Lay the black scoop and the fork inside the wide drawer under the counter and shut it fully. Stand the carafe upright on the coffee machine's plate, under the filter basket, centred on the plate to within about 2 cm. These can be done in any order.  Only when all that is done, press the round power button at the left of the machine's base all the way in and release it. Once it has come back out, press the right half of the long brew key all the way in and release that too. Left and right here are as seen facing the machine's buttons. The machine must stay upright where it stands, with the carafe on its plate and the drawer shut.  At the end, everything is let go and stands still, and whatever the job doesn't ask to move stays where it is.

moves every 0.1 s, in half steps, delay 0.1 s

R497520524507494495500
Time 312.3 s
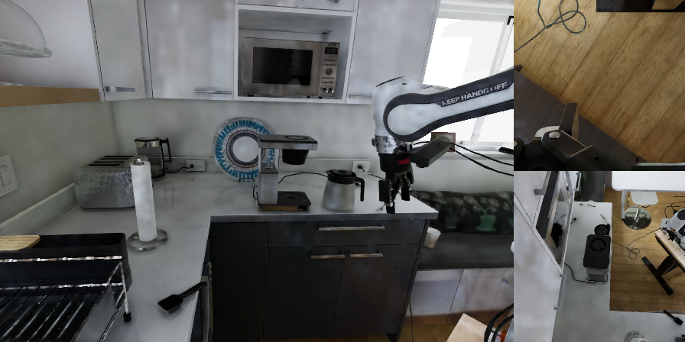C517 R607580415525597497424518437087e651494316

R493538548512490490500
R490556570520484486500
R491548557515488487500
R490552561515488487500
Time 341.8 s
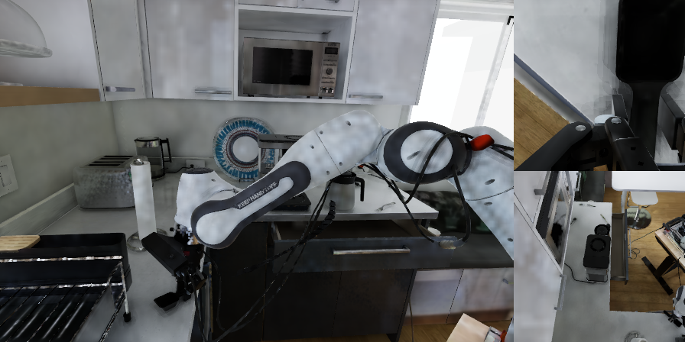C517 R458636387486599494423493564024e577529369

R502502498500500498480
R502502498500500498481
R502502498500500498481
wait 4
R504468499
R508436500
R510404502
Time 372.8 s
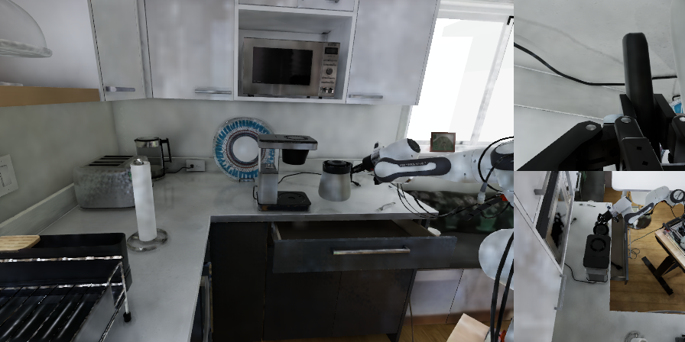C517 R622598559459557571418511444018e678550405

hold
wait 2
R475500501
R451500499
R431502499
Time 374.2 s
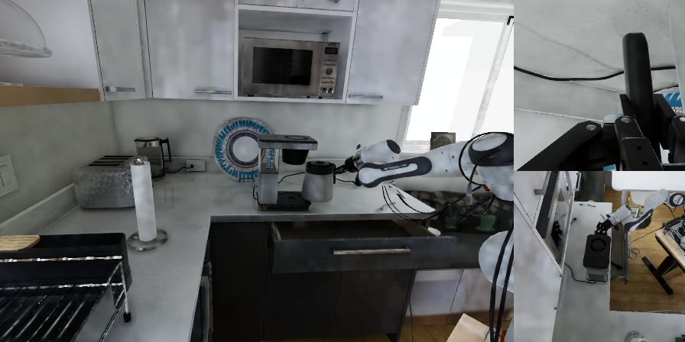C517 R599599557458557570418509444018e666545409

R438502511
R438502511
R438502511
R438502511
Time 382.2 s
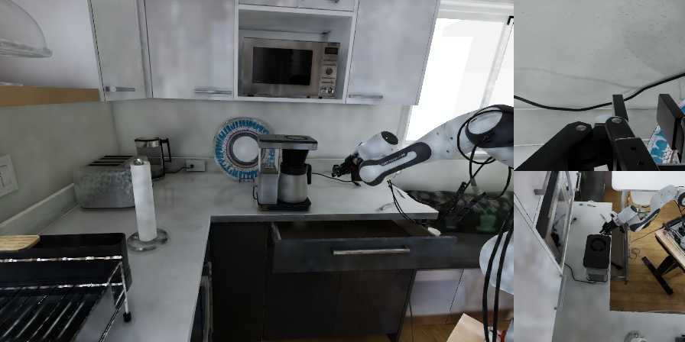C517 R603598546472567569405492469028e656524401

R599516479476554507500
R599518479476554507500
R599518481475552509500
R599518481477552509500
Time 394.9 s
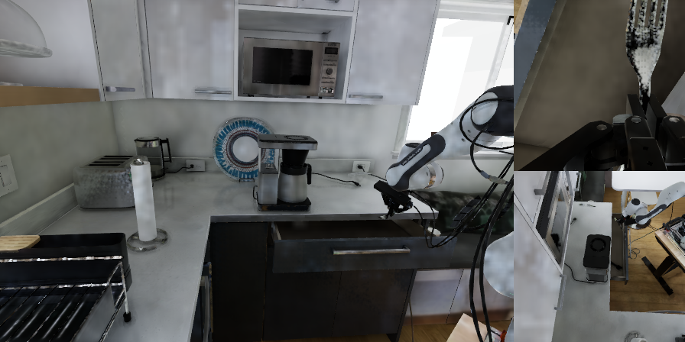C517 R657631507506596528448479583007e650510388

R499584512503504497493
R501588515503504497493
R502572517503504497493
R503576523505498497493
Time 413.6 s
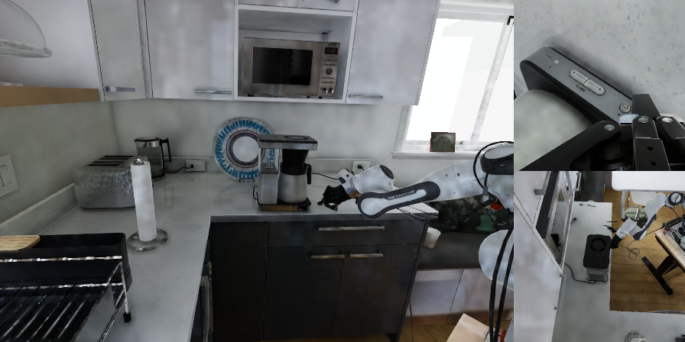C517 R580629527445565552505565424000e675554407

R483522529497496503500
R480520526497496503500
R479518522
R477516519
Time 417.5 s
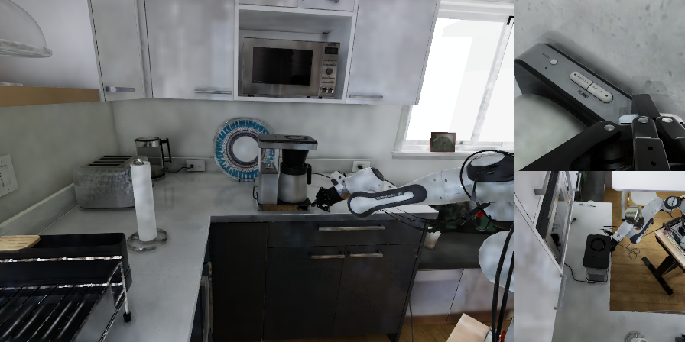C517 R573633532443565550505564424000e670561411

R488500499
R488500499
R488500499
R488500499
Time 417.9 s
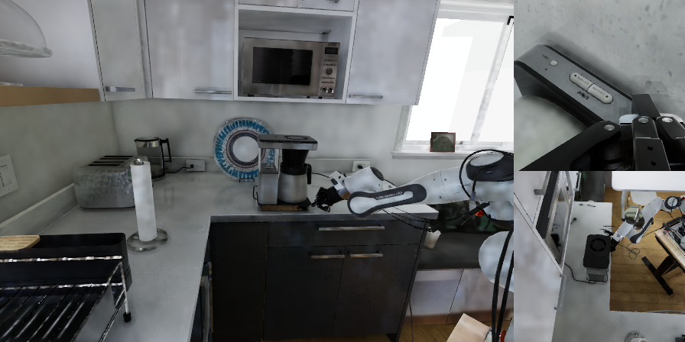C517 R573633532443565550505564423000e670560411

R488498499
R488498497
R488498497
R503498497
R519498498
R532496503
R547496509
R548496525
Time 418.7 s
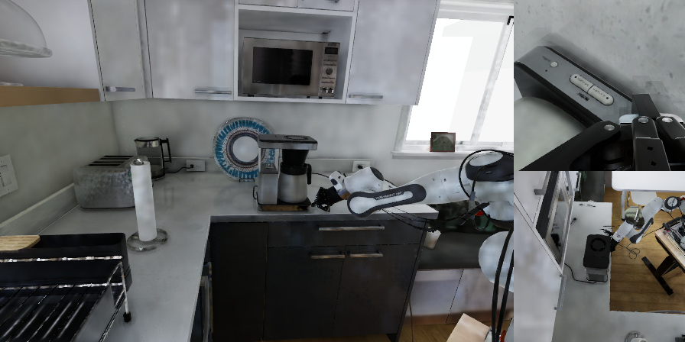C517 R573633532444565551505564423000e670561411

R545496539
R536500549
R527502555
R523506544
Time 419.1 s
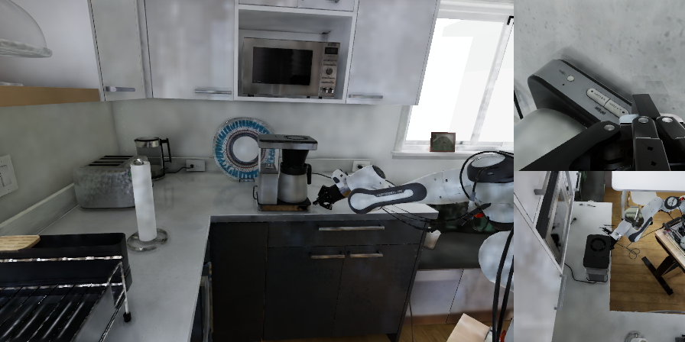C517 R576631536444565551505564424000e670563411

R517508543
R515510540
R518508537
R515508532e486522507
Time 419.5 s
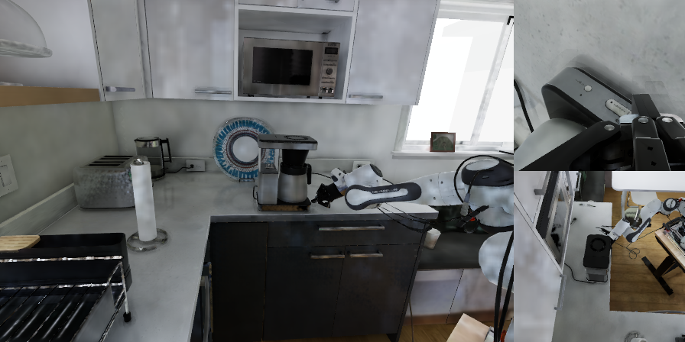C517 R575631541444565551505564424000e667566413

R514508528e488516506
R513508523
R514510520
R514512518
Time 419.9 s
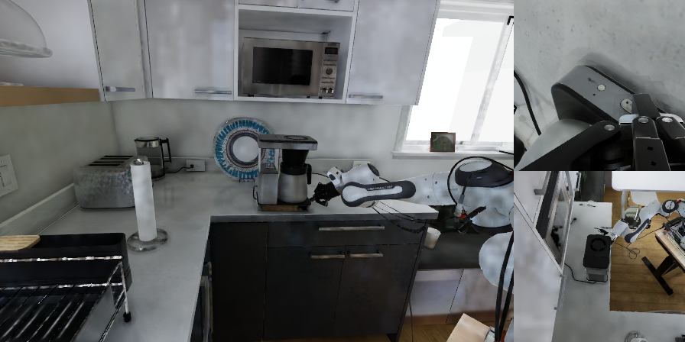C517 R573631544442564551504564424000e664567414

R517514514
R520516511
R519516508
R519516508
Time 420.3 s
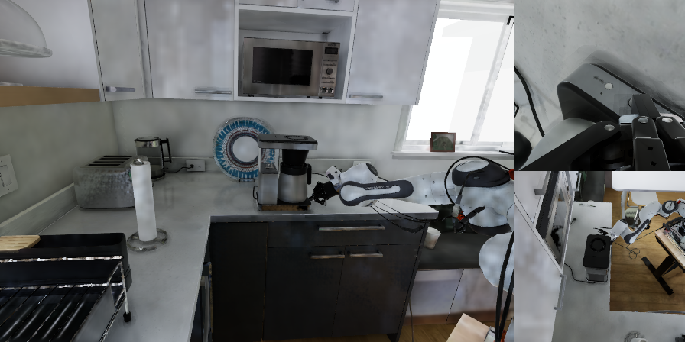C517 R572630545443564551504565424000e662567414

R519516506
R519516506
R519516506
R519516506
R518514504
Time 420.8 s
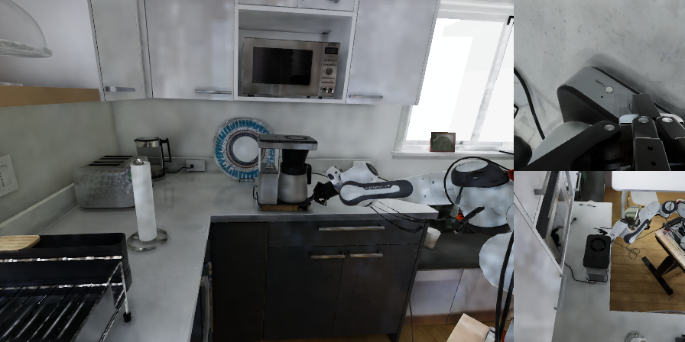C517 R573631545443564551505565424000e662568414

R512506503
R508498502
R504492499
R502490498
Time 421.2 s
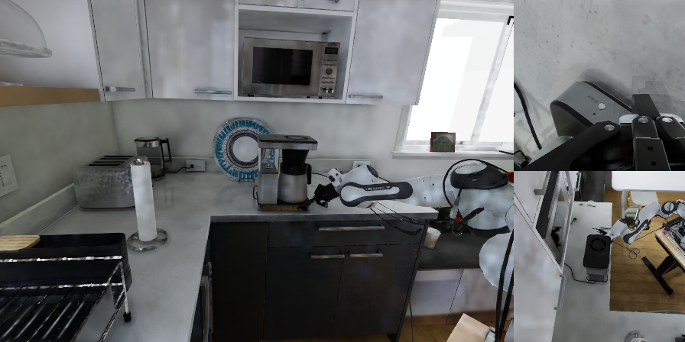C517 R574634546443565551505564424000e662570414

R503492497
R501496496
R501500494
R499502494
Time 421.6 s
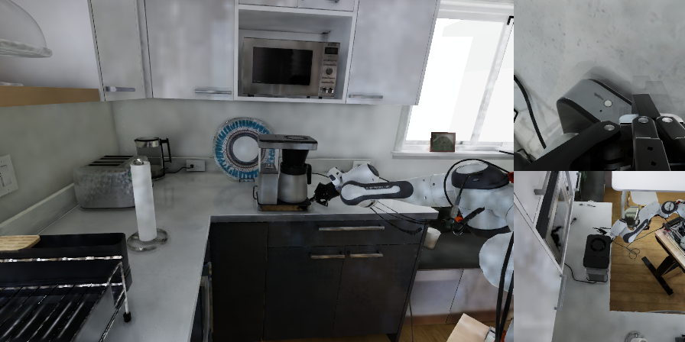C517 R574632546443564551505565424000e663570414

R499502494
R499500494
R501500496
hold
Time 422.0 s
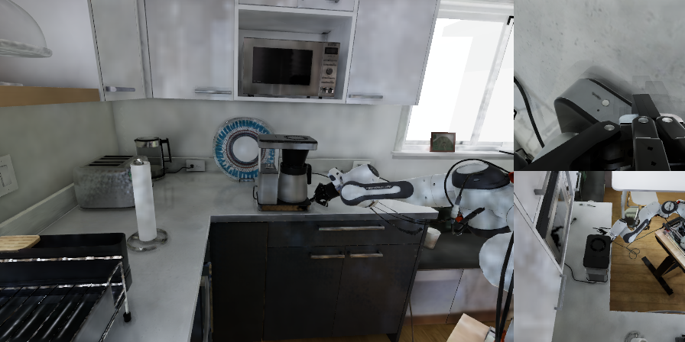C517 R574633546442564551505564424000e663570414

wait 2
R494496501
R490498500
R488498499
R485498501
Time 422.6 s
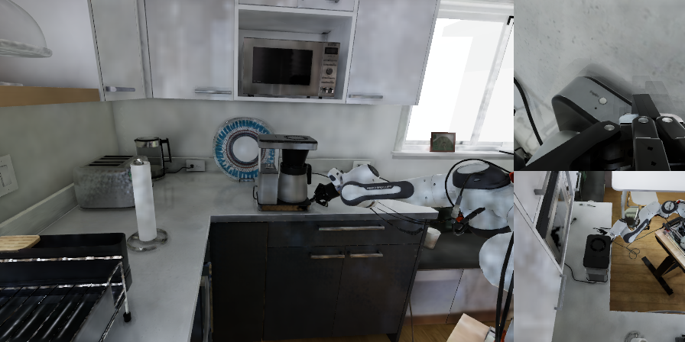C517 R574633545442564550505564423000e663569414

R483498502
R481496504
R485496505
R488496508
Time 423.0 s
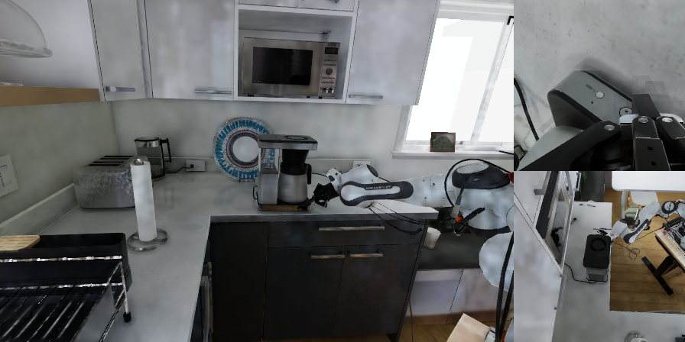C517 R573633545442564550505564423000e663569414

R488496508
R488496508
R488496508
R488496508
R488496508
R490498506
R491498504
R489498502
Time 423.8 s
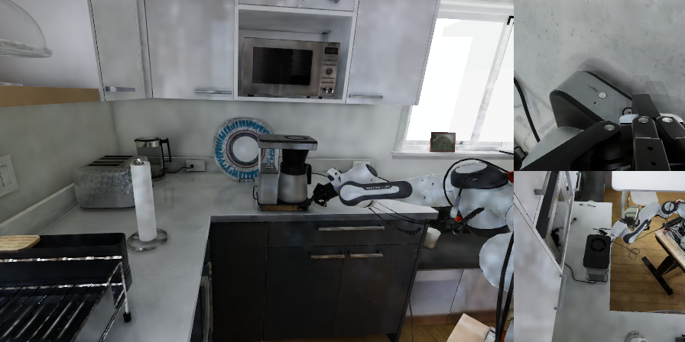C517 R572633545442565550505564423000e662569415

R489498502
R489498502
R490498500
R490498500
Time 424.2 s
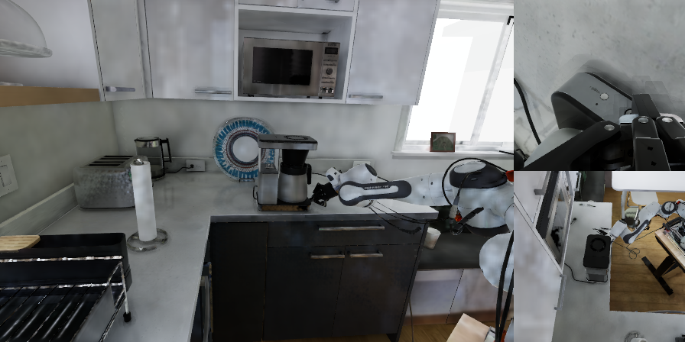C517 R572633546443565550505564423000e662569415

R490498498
R490498498
R490498498
R490498498
R506498499
R524498501
R544492496
R564484490
R580468471
R591454453
R593438433
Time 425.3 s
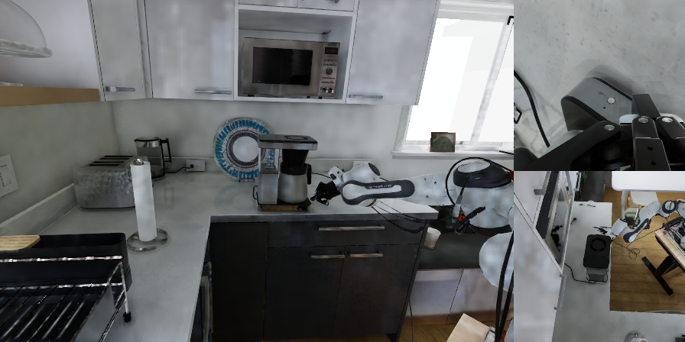C517 R575631546443564551503564424000e663568414

R590426420
R586420409
R584416400e598398420
R583416398497498495540e594398412
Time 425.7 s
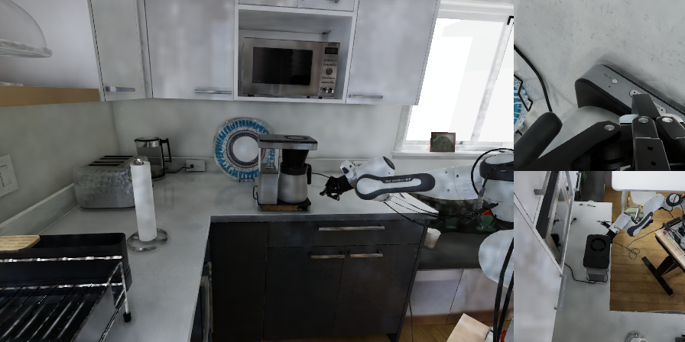C517 R586619539442563552503565424000e676559407

R583418394497498495540
R566444416497498497540
R549470437497498497540
R530490458495498497540
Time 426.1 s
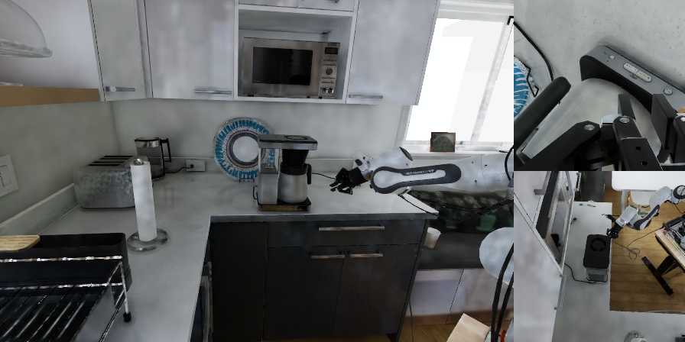C517 R594608529442563552504566425024e686549399

R519496471496498499540
R517494481496498499540
R520492484498500500540
R523492489498500498534
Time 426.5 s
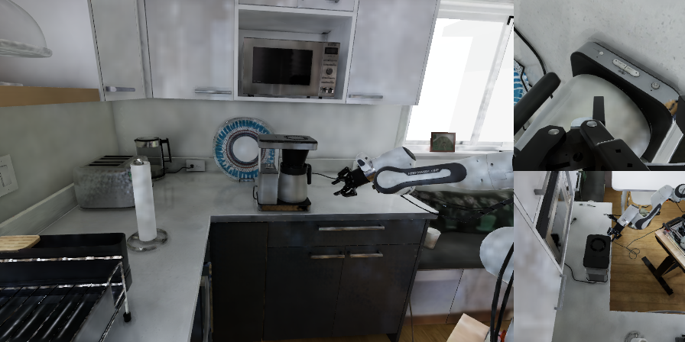C517 R595608526442563551504565424058e688547396

R519494490498498498525
R512496492500498498517
R503500495500498498508
hold
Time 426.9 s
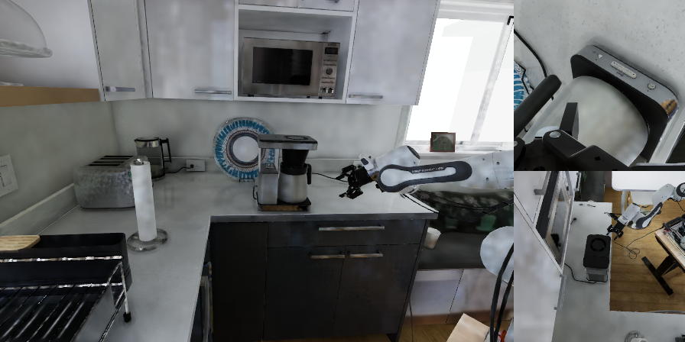C517 R598607525442564551504564423087e689546394

R496502501
R497502503
R499502506
R499500506
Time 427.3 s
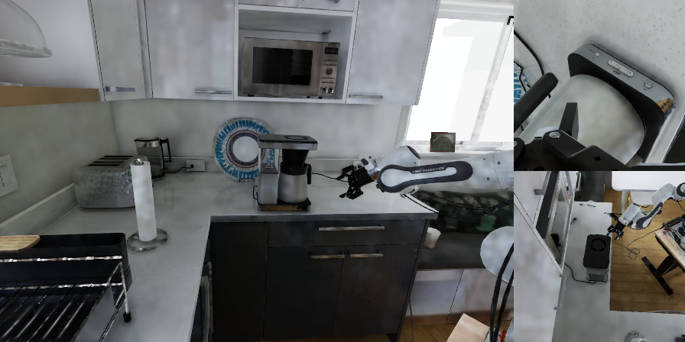C517 R598607524442564551504564424087e690545394

R499500506
R499500506
R499500506
R499500506
R499500506
R499502506
R501502504
R502502502
R502504502
hold
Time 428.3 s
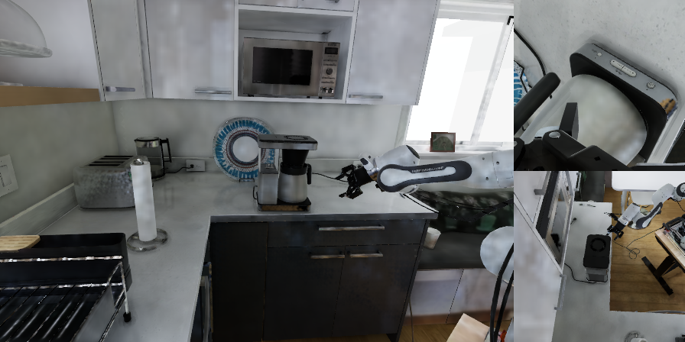C517 R597607525443564551505565424087e689545395

hold
hold
hold
hold
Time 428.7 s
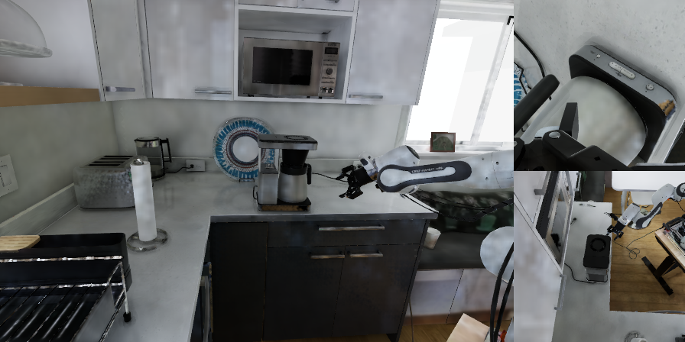C517 R598607525443564551505564424087e689545395

done
